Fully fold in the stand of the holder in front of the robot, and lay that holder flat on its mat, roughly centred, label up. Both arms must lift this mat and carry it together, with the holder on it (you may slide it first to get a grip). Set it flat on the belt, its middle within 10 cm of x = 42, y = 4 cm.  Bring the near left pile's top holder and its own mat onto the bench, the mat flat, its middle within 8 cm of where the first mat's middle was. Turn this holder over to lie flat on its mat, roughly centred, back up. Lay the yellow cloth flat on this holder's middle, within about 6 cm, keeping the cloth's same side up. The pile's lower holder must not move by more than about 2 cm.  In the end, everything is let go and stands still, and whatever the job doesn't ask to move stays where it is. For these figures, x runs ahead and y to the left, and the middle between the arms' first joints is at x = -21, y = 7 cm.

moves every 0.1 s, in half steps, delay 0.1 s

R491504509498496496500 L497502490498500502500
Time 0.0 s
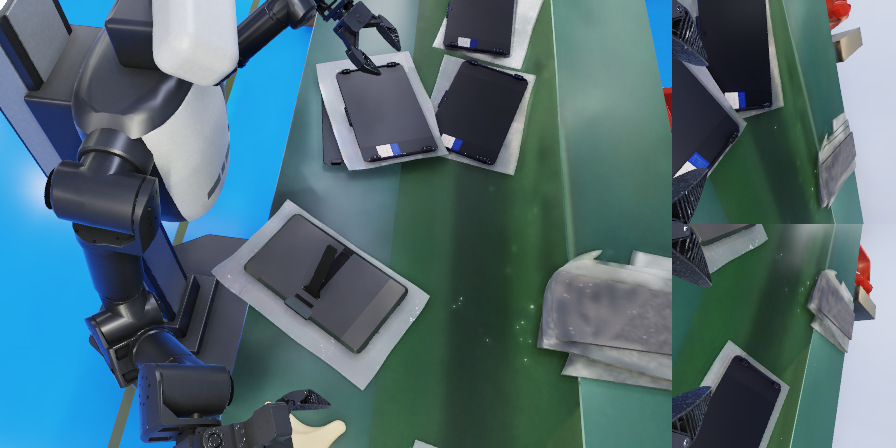C558 R507758309579558521524502403093e411751359 L540758522570556456447499415093e427748514

R484506516493494495500 L494504483496502502500
R476510517493494495500e447496514 L493504477
R478508519491492495500e436490508 L491504477496502502500
R472514517492492497500 L491504477497502504500e488492514
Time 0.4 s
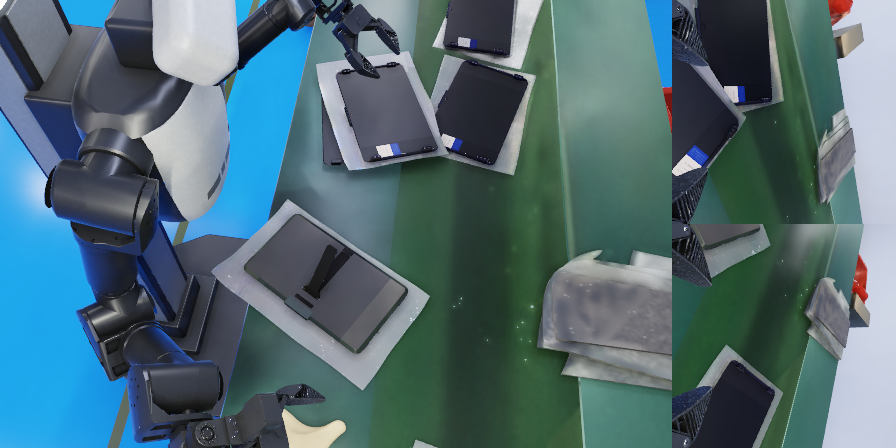C558 R504759313580555522529496404093e406751362 L539758518569556454446497416093e426748513

R476512517491492495500 L491504479497504504500e486490518
R478510517493494495491e445486511 L490506481498504504494
R478510517493494495491e436482504 L491504479498502504494
R472514519492492497493 L493504477496502502495
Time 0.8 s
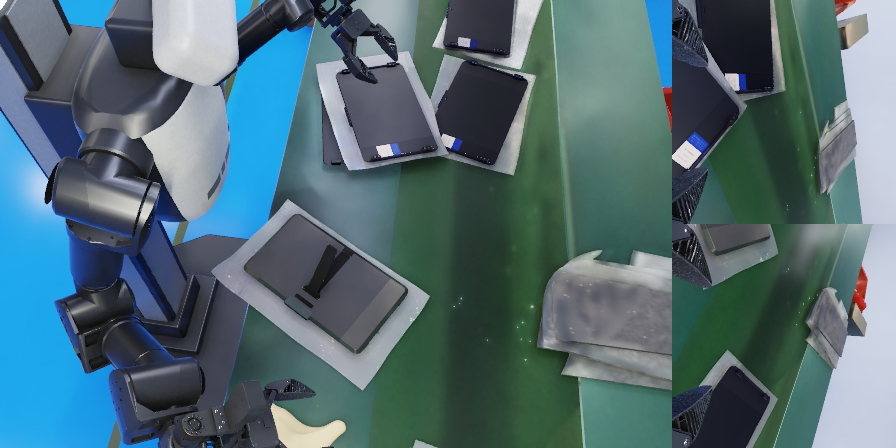C558 R500761316582553524534489407087e396749365 L537759514566557451445493417089e424747515

R474512521491492495500 L493504477496502502500
R476510519493492495500e446478506 L491506477497502504500e489494509
R478510517493494495500e439472495 L491504477e488492514
R474516517492492497495 L492504481498504502500
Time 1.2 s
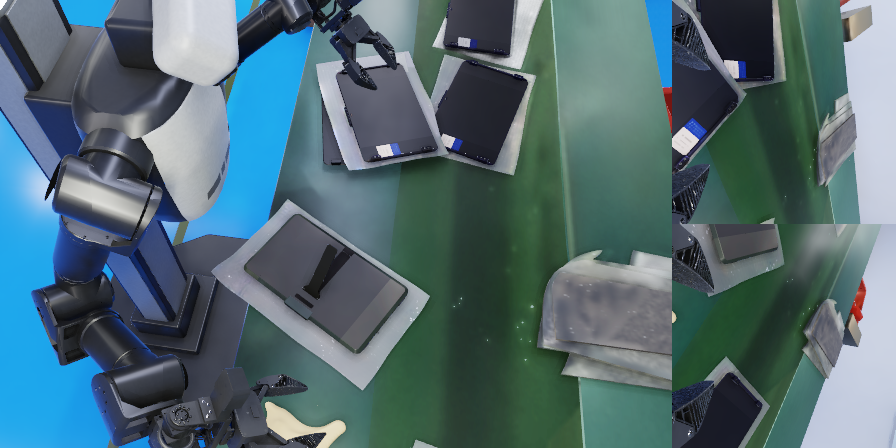C558 R496762321583550525539481410084e386745367 L536760509565557449444490418087e423747515

R476516521494492497495 L491504479496504502500
R476514519494494497500e452472502 L491504479497502504500
R476510519493494495500e443464493 L491504475497502504500
R472516521494490497500 L491504475496504502500
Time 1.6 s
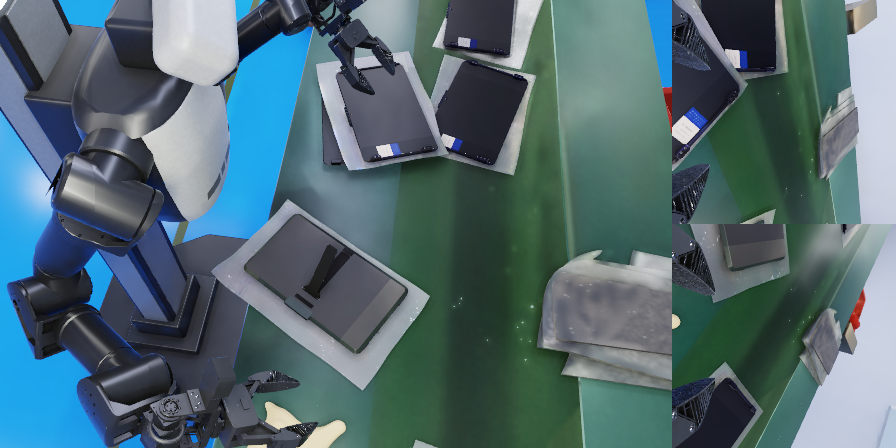C558 R492763324584548527542475413080e378741368 L535760506563557447443487419087e422747515

R476516519494492497500 L491504479496504502500
R478512519493492495500e459468493 L491504477497502504493e493494509
R478512521493492495495e452460486 L491504475497502504493e493494511
R472518521494492499500 L491506479498504504494
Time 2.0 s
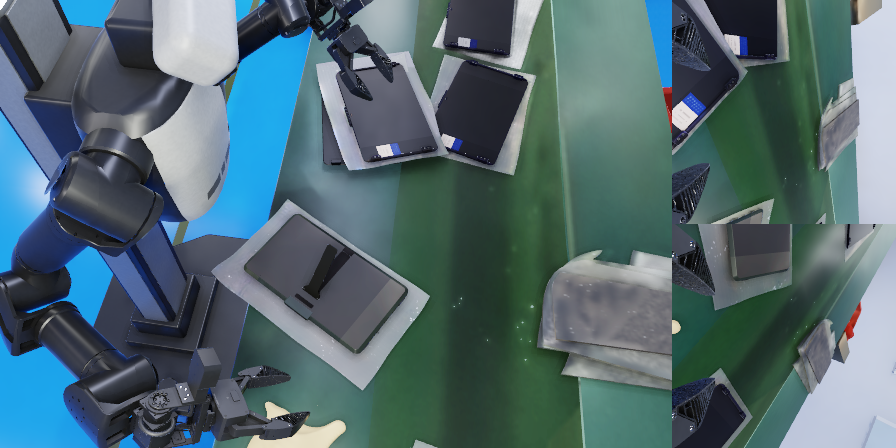C558 R488765329584546530547468418078e370735368 L533761501560557444442483420082e421746516

R474514521494492497500 L491506479
R478512519493492495500e464464488 L491504477496502502500
R478514517493494495500e461456476 L491504479
R474516521494492497500 L491504479497502504500
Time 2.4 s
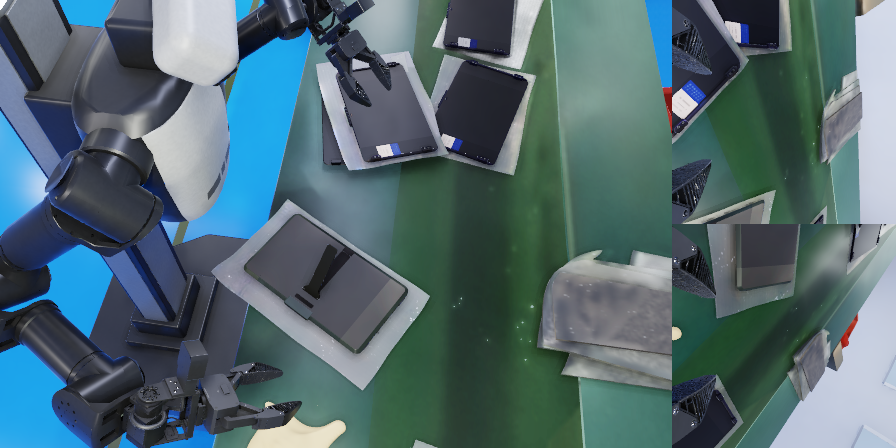C558 R484766332584544531549461422075e365729366 L532762497559557442441481421080e421746516

R475514523494492497500 L491504477497504504500e497496508
R478512521493492495500e476466481 L493502477
R478512519493492495500e470458471 L492504481498502502500
R472516521494490497500 L491504477497502504500
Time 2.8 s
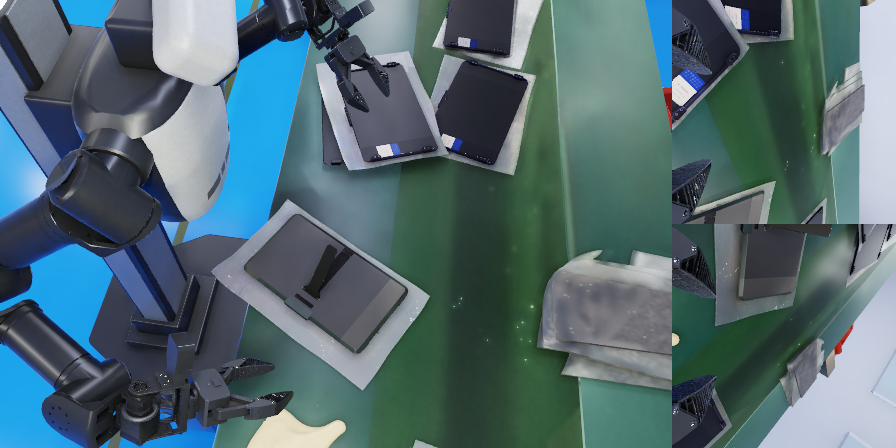C558 R480768336584541534552455427075e360724364 L530762493556557440440478423080e421746516

R476514521494492497500 L491506479497502504500
R480512519494494497491e481468478 L493502477496504502494
R480510519493494495491e480460468 L493502477496502502494
R473516523492490497493 L493504477496502502495
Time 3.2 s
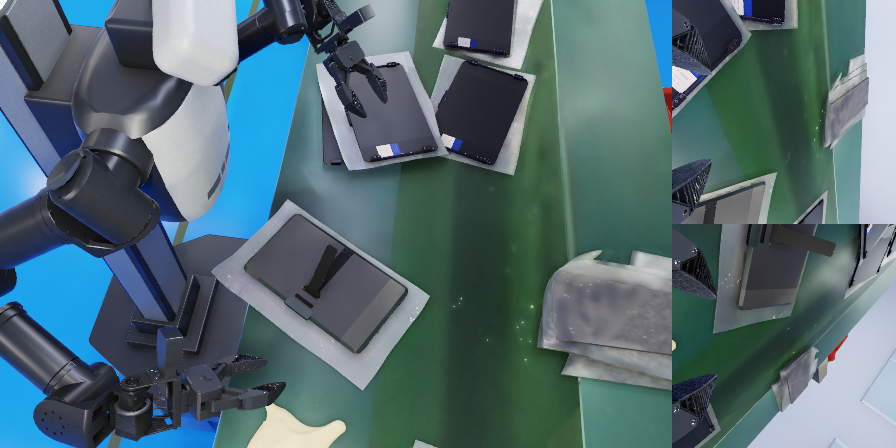C558 R476769340584540536553449432069e357719361 L528763489554557438440474424077e420746516

R472516521494492497500 L493502477496502502500e497496506
R478512519493492495500e492478483 L493502477496502502500e497496508
R480512517493492495500e491474475 L492504481498502504500
R476514521494492497495 L491506479497504504500
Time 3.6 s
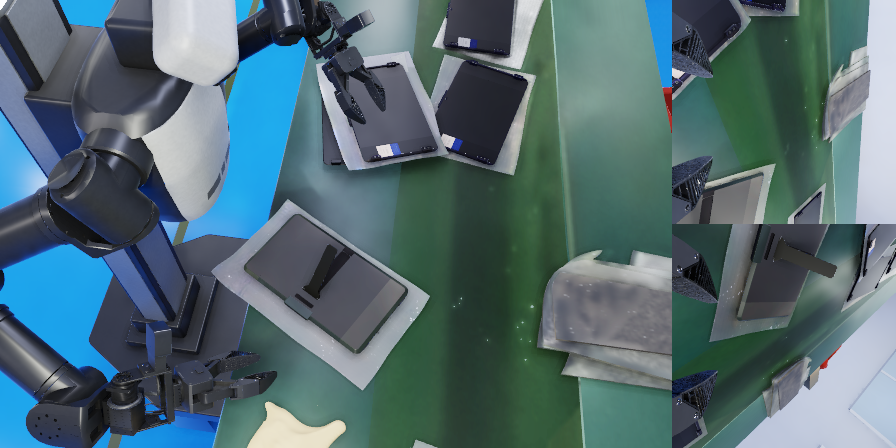C558 R472771345583538540555443440066e355715358 L527764484552556435439471426075e420746515

R476512521493492495495 L491504479
R478510519493492495500e495486491 L493502479496502502500
R480510517491494495500e494482485 L491502477496502502500
R476512521491492495500 L493504477496502502500
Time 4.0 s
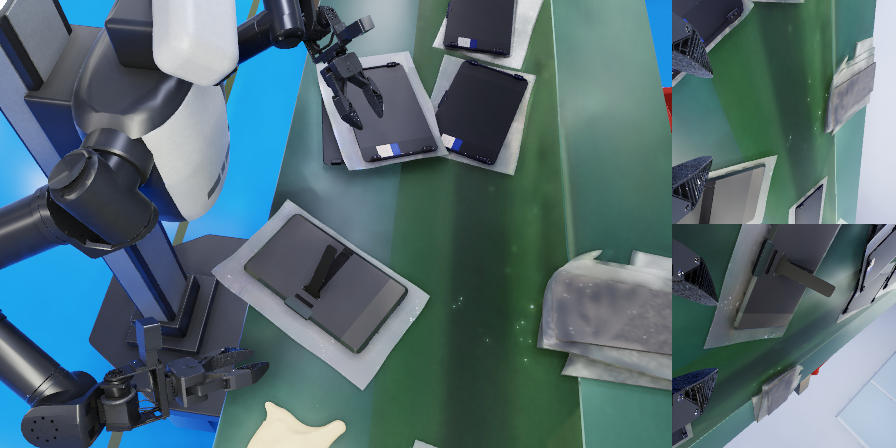C558 R468773348583537542555437445062e354713357 L526765480550556434439468428075e420746515

R476510521493492495500 L493504477497502504500
R480510517493492495500 L491504477497502504493e501498506
R482508516493492495500e499494492 L493500477496504502493
R482508516493494493500e497490490 L492504481498504502494
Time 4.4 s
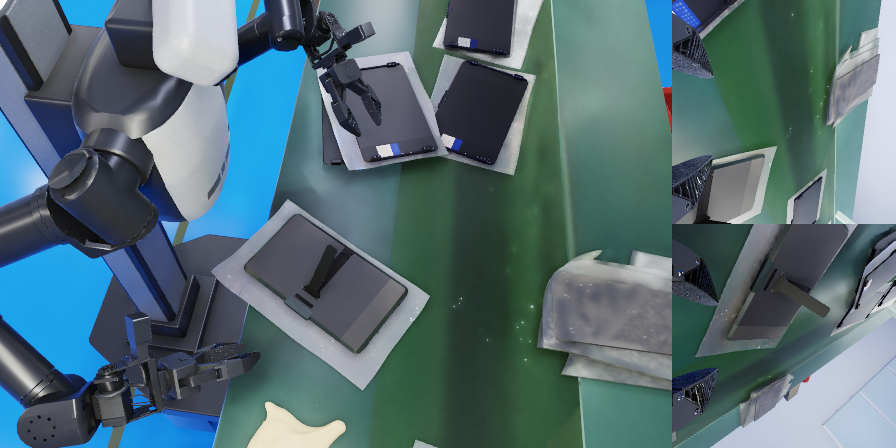C558 R464775352582536545556432452062e354712357 L524765476547555431438465430070e420747514

R476510521493492495495 L491504479496502502500
R476512521493492495500 L491504477497502504500
R480508517491492495500 L491504479
R484508514491494495494e498498500 L493502479496502502500
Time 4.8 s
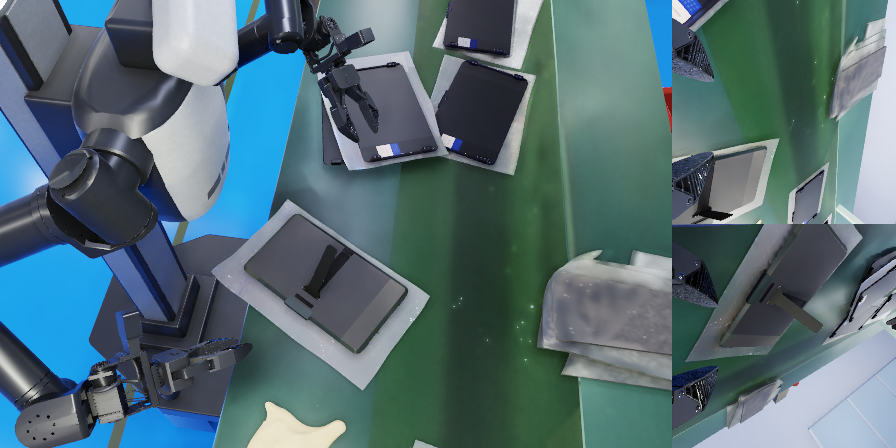C558 R459777357580535548556428459057e354712357 L523766472545555430438462431068e420747514

R484506514493494493495e498496498 L493502477496502502500
R478508521493492495500 L493504477496504502500
R478510519491492495500 L493502477496504502500e501498506
R482506516491492493500 L493502477496502502500
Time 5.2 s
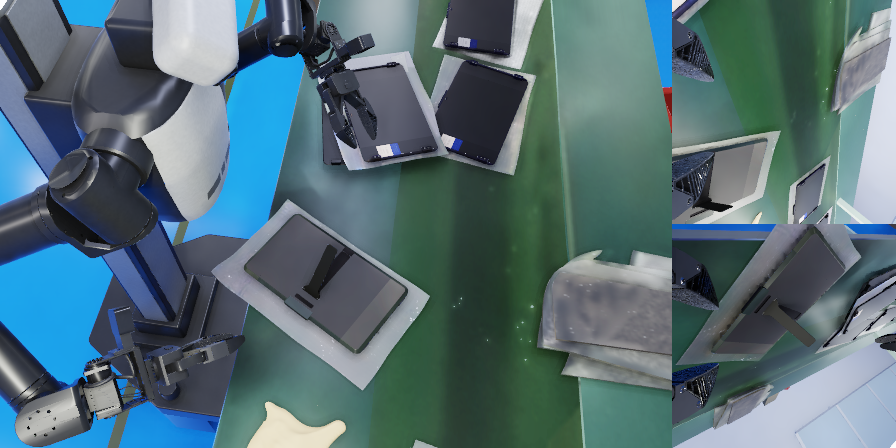C558 R455778362579534551554423468053e353712358 L521767467542554427437459434068e420747513

R484506514493494493500e497492494 L494506483497502504500
R484506514493494493500e495486489 L491504479497502504493
R476510521493490495500 L491504477496502502493
R478508521493490495500 L493502477496502502494
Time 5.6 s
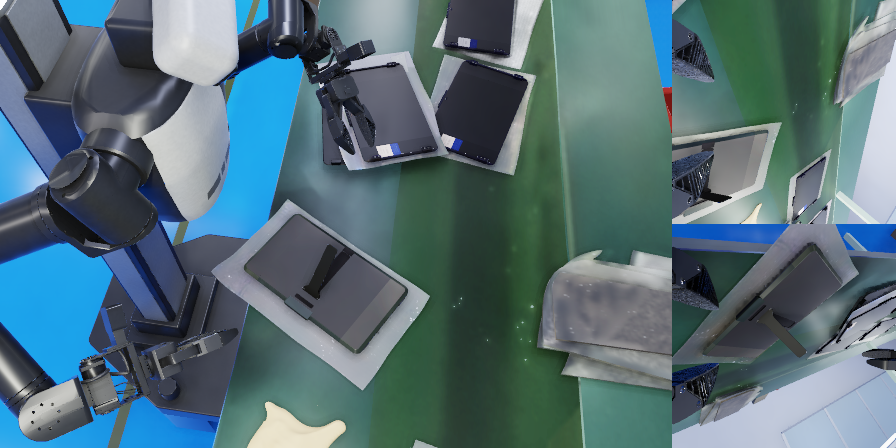C558 R451780365578533554552419474053e353711359 L520767463540553426438456435064e421747513

R482508516491494493500e494490501 L491504477497502504500e500498504
R484506516491494493500e492482497 L493502477496502502500e501498506
R478506521493490495500 L494504483498502502500
R480506520493492495491 L492506481497502504500
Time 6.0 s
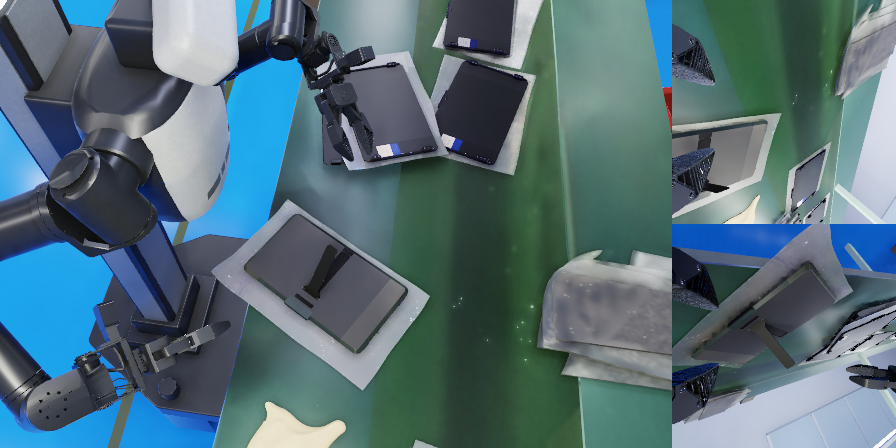C558 R447781369576532556550415481053e352710359 L518768459538552424438454437061e421748512

R484506518491494493491e492484499 L491506479497502504500
R482504518493492493493e491474489 L493504479496502502500
R475506525493488495500 L493504477496504502500
R479508523493492495500 L493504477497504504500e503498506
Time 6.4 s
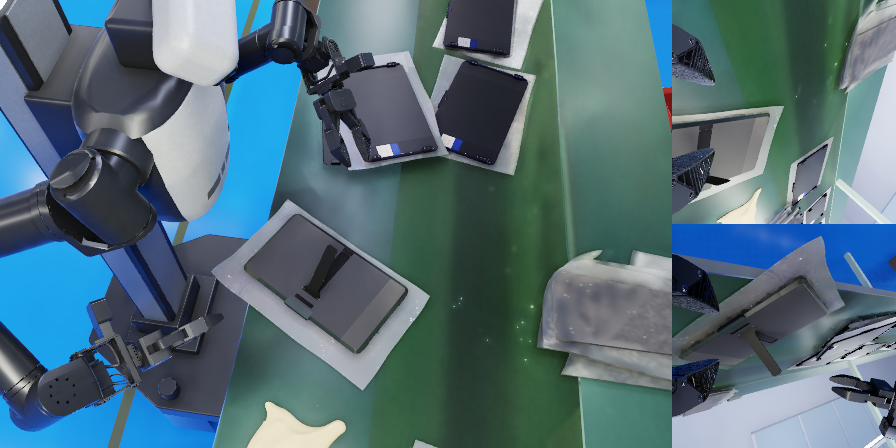C558 R443783373575532558547412489044e351708359 L517769455536551422438451439061e421748511

R482504520493494495500e491472489 L493504479
R480506519493492495495e489464477 L494504483498502502494
R473508527493488495495 L491504479496502502494
R477508525493490495500 L491504477495502505495
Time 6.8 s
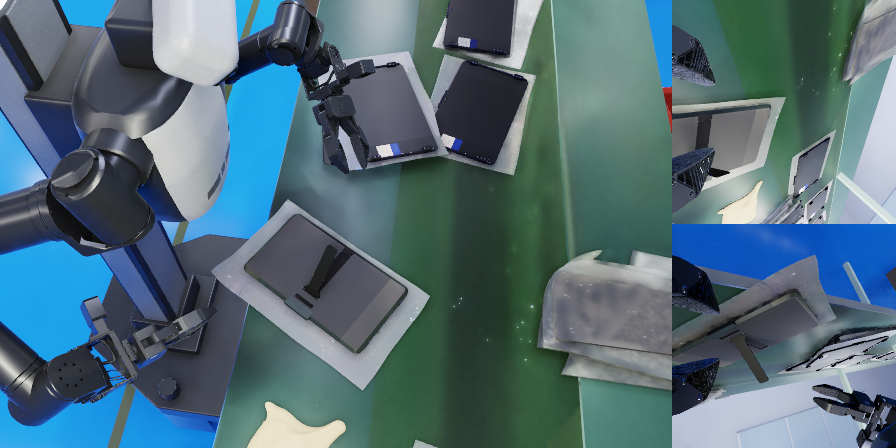C558 R439785376573532561543410496041e350704358 L515769451533550420438448441058e421748511

R481506522493492493500 L491504477497502504500
R480506520491492493500e492470487 L493504477496502502500e503498508
R480506520493494495500e494468481 L493504479496502502500e501496512
R475506525496492497495 L494508487498502504500
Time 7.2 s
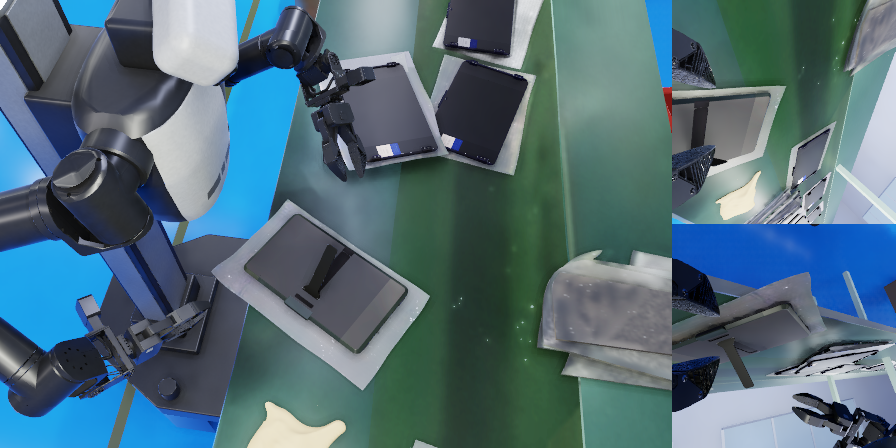C558 R436786380571532562538408504040e349701358 L514770446531548418438445444056e421748510

R475506525493490495495 L492506481497502504500
R479506523493490493500 L493504477
R481506522493492495500e497480488 L493504479496502502500
R482506520494494497500e498478484 L494504481497502504500e506496513
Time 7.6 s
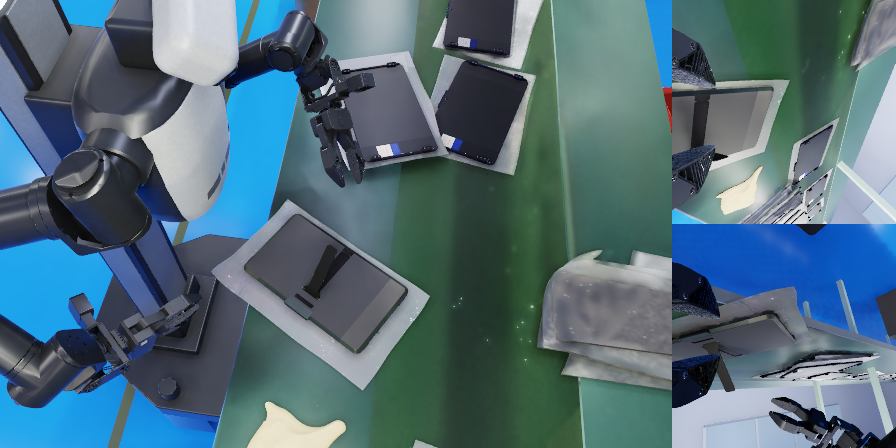C558 R432788384569533565534407511035e348698357 L512771442529548417439443446056e422748510

R480504520496494497500 L494502483e506496517
R484502516498494496500 L497506492500502502500
R488502514496494497500 L495504489498502502493
R489504511496496497500 L497502488498502502493
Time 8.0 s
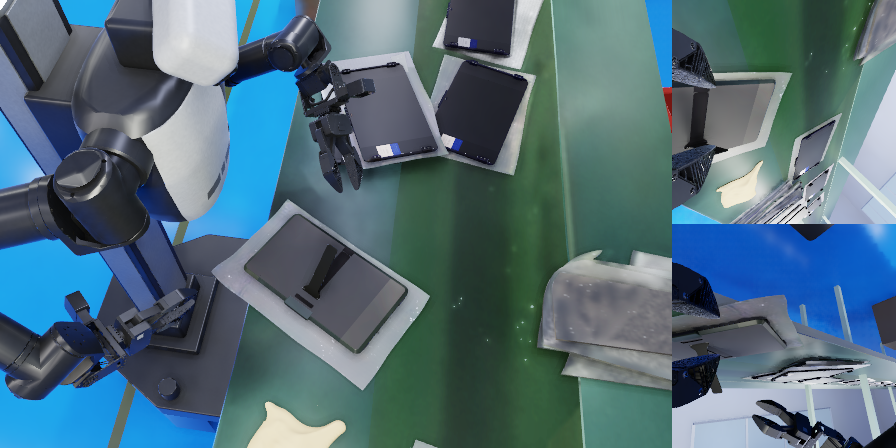C558 R428789387567533567531406516035e347695355 L511771439527547416439440447053e422748512

R490502513498496496500e501488488 L496500486498502500494
R489502511498496496500e502488484 L497502488e502494518
R487504512 L497502490498500502500e503492524
R489504509498498498500 L496508497
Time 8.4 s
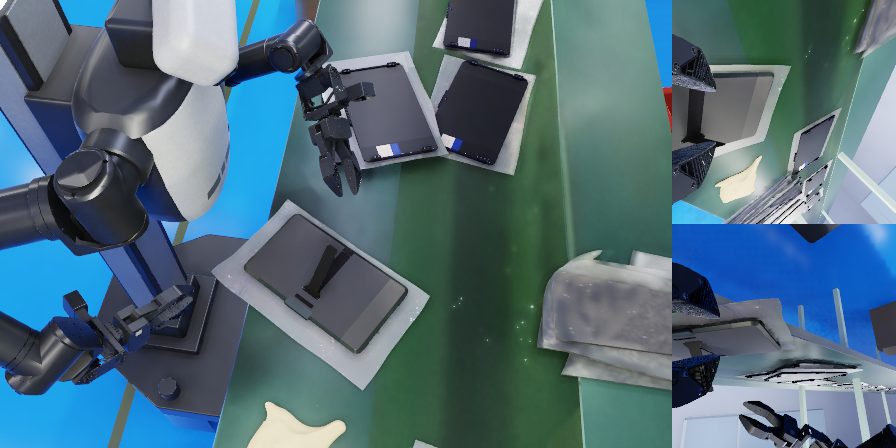C558 R427789389566533568528406518035e347693355 L510771437526546415439439449049e423748513

R491502507496496498500 L498506496
R491502507 L497502494498502500500
R493502507498498498500 L497502494e504492520
R493504507498498496500 L497504494e505490524
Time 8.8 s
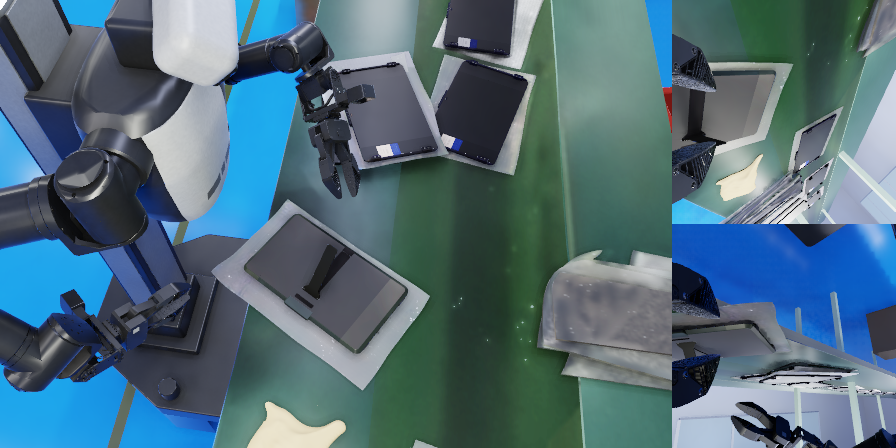C558 R425790391565534568527406521035e347693355 L510771435526545414439439450049e423747515

R493502507e503494488 L496508497500502502500
R493502507498498498500e502492486 L495506495
R489504509 L497502492
R491504509498496500500 L499500492498500502500
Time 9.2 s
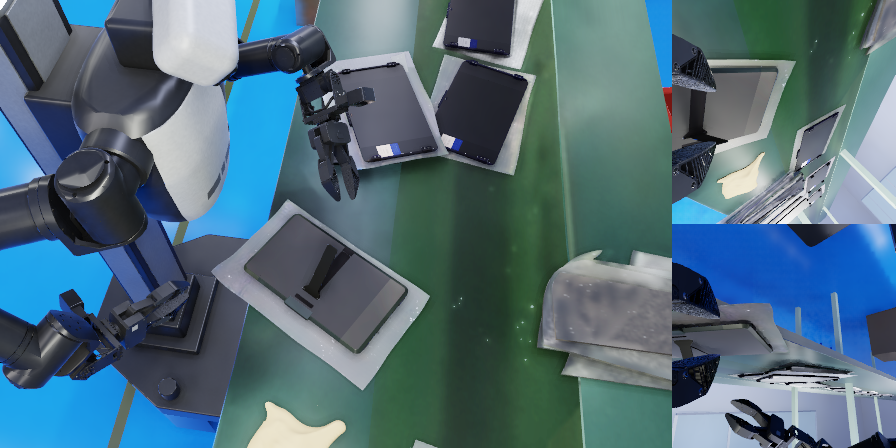C558 R424790392565534569525406523035e347692354 L509772435524545414439438450049e424746518

R493504507498496498500 L499500492e506492519
R493502505496496498500 L497502492e507490525
R495500505 L496506500
L496504498
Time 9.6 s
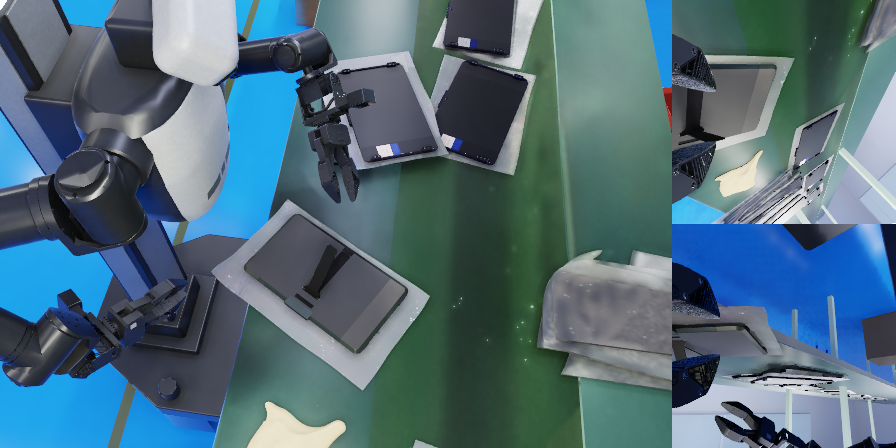C558 R423791393563534569523406525035e347692354 L509772433524544414440437451049e424745519

hold
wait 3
R502512502505500495500
R507522505509500491500
R509530507509500491500
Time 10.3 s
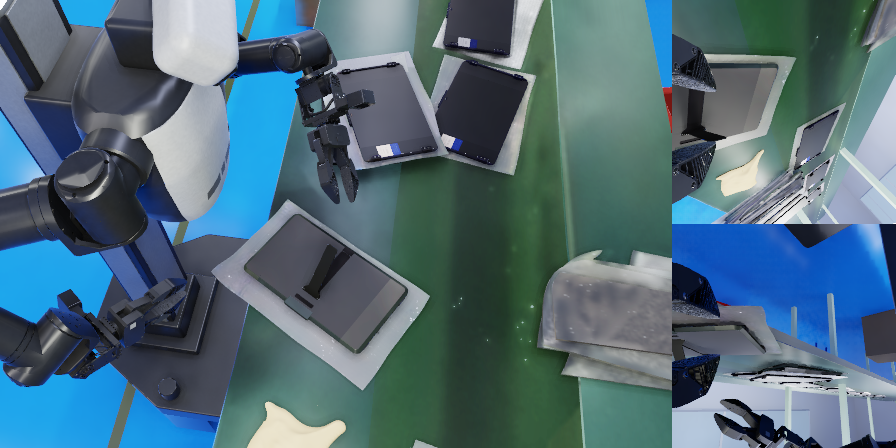C558 R423793394564531570521405522035e348695354 L509772433524545414440437451049e424745520

R509528507511500491500
R509528505511500491500
R508524503507500493500
R509524505507500493500
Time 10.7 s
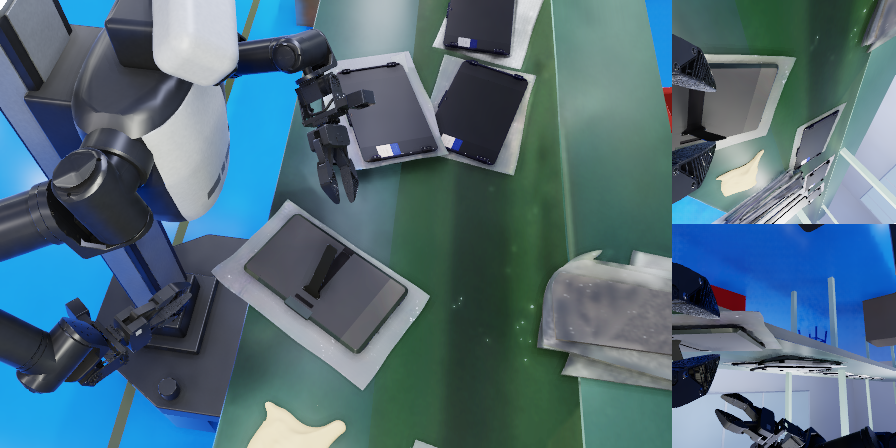C558 R424798395566522572515402516035e351705354 L509772433524545414440437451049e424745520

R507524507509500491500
R509528507511500491500
R509530507511500491500
R511530505509500491500
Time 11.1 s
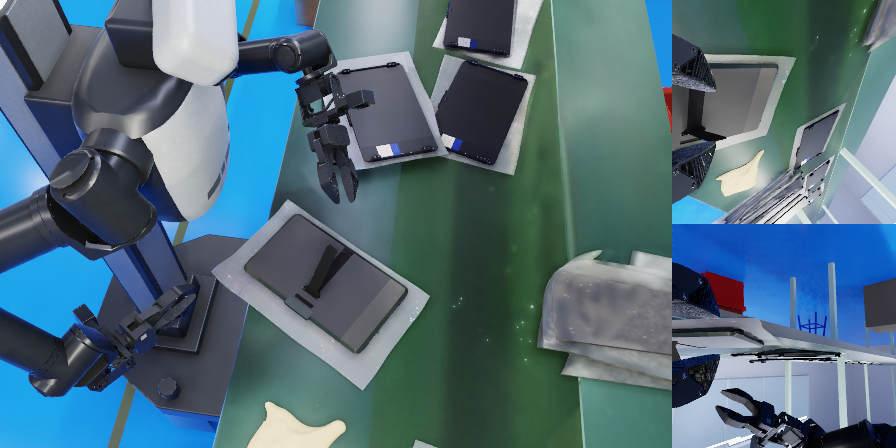C558 R425803396567513573509401509035e355713354 L509772433524545414440437451049e424745520

R509522505507502493500
R511520509507502493500
R514520512507500493500e527534493
R518520514507500493500e531536490
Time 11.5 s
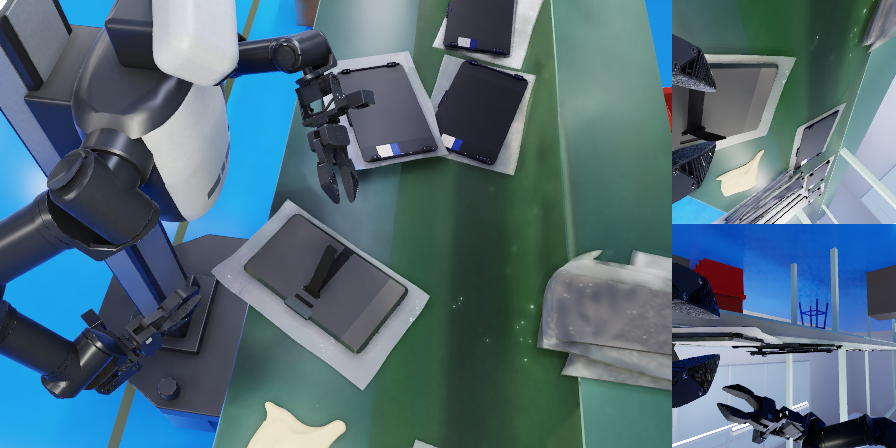C558 R427807398568506573504400504035e360721355 L509772433524545414440437451049e424745520

R516520514507498493500
R514518514507500495500
R516510514
R516504516
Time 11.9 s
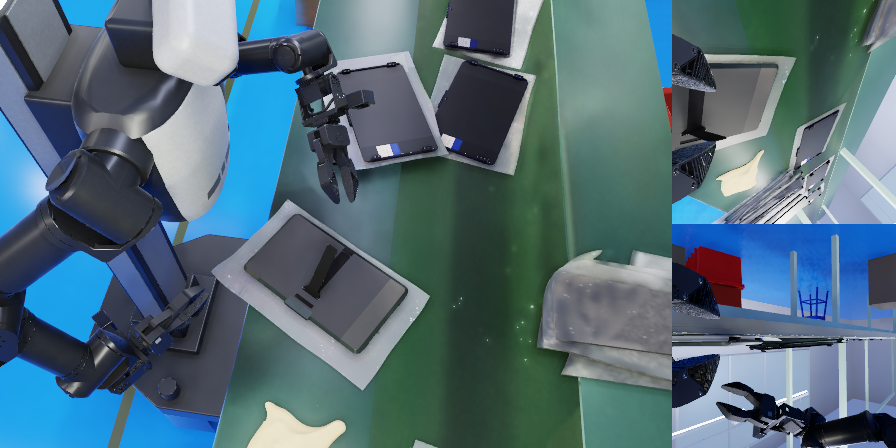C558 R430810402568500573500400500035e365727355 L509772433524545414440437451049e424745520

R516502514e507504491
R514500512e509504487
R509498511
R511498511
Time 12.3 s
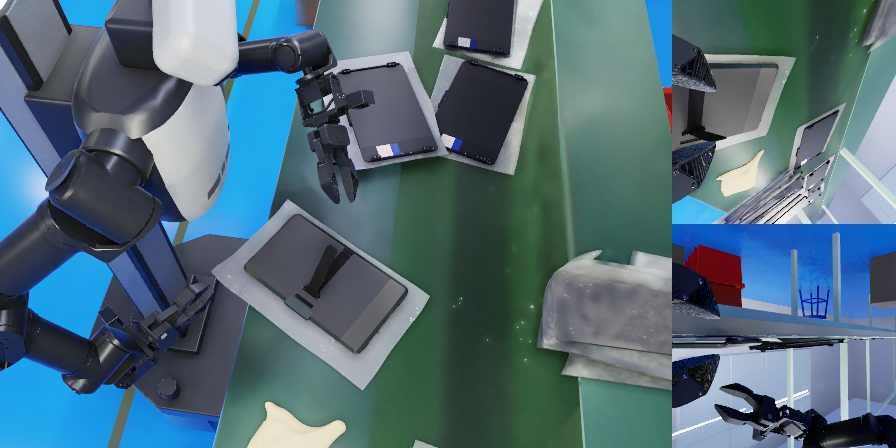C558 R432810404568500573501400500035e365727354 L509772433524545414440437451049e424745520

R511500507
R509500507
R507500507
R509498509
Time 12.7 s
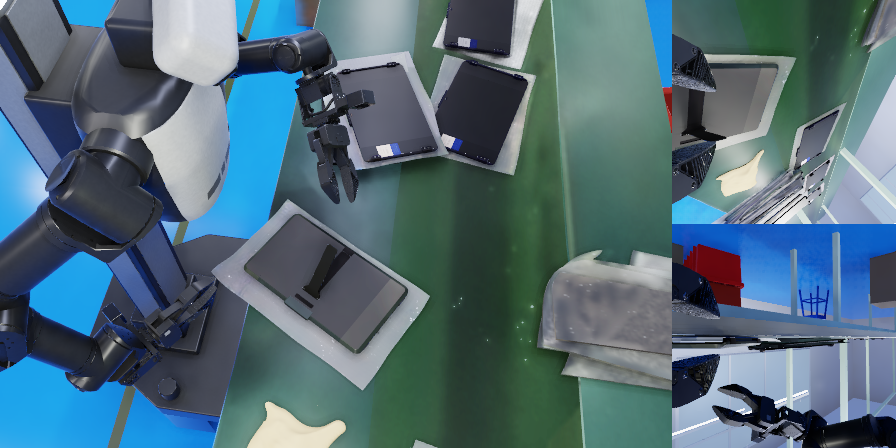C558 R434810405568500573500400500035e366728355 L509772433524545414440437451049e424745520

R509498507
R509498507e507504491
R507500507e507504491
R507500507
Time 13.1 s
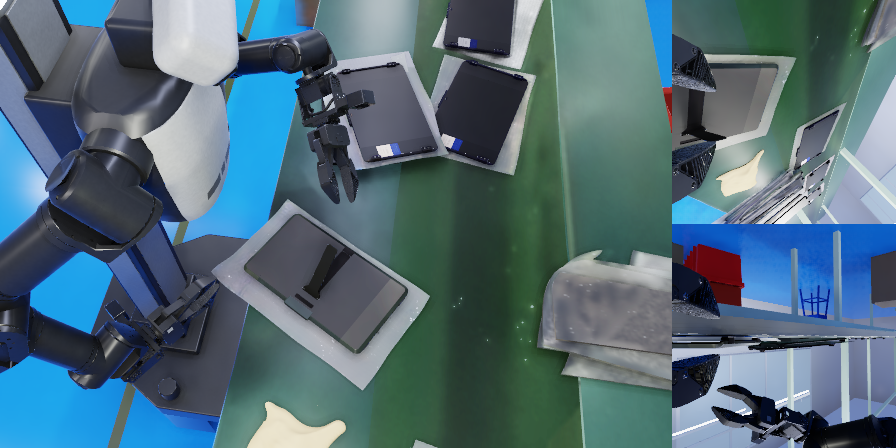C558 R435810407568500573500400500035e366728354 L509772433524545414440437451049e424745520

R509500507
R511500505
R509500507
R509500507
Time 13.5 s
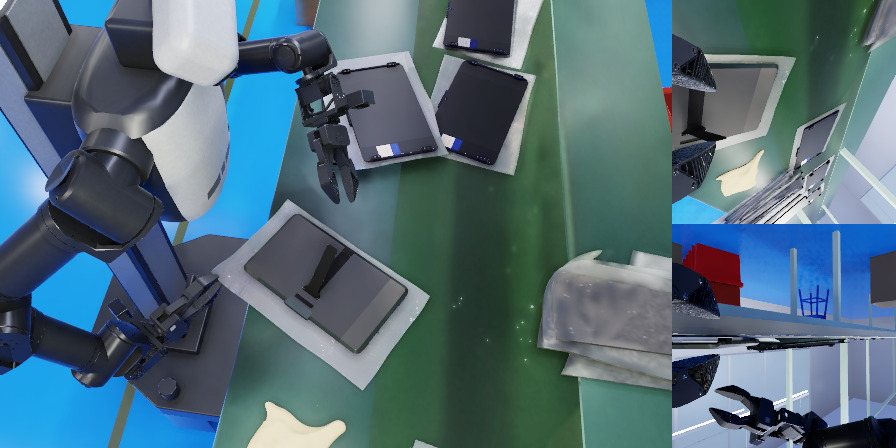C558 R437811408568500573500400500035e366728354 L509772433524545414440437451049e424745520

R507498507
R504498503
hold
hold
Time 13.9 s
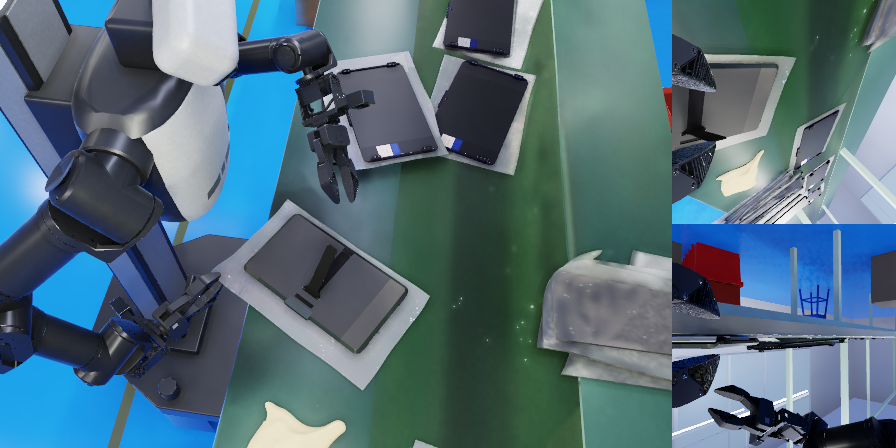C558 R437810409568500573500400500035e367729355 L509772433524545414440437451049e424745520

hold
R500500500500500500466
R500500500500500500466
R500500500500500500475
R500500500500500500494
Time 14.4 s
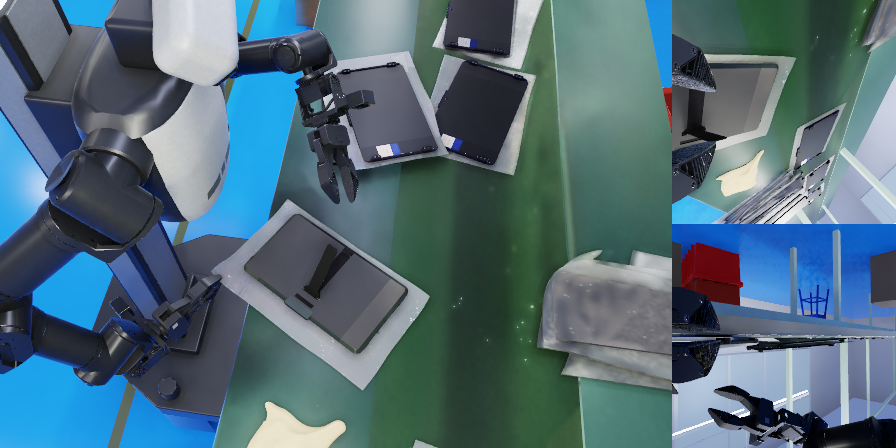C558 R437810409568500573500400500003e367729355 L509772433524545414440437451049e424745520

hold
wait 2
R511500507500502500499
R520500514500506500499
R526498519500508498499
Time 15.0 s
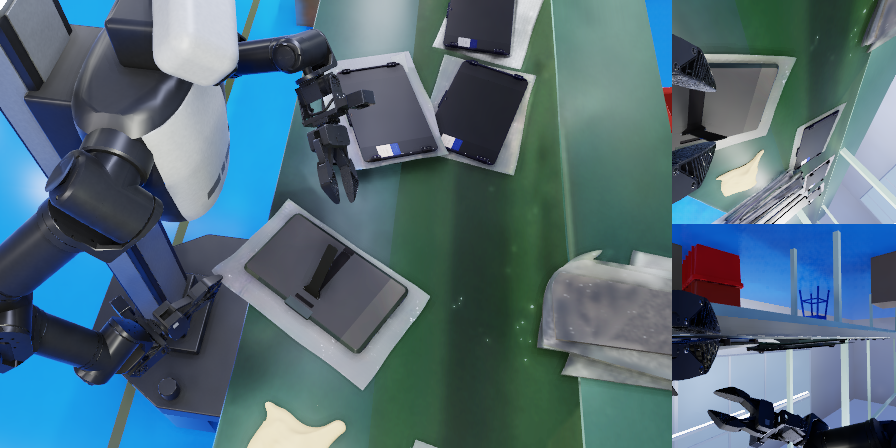C558 R439811411569501572501400500003e366729356 L509772433524545414440437451049e424745520

R528498517500508498499
R526498515500506498499
R528498513500506498499
R526496513500508498499e504506502
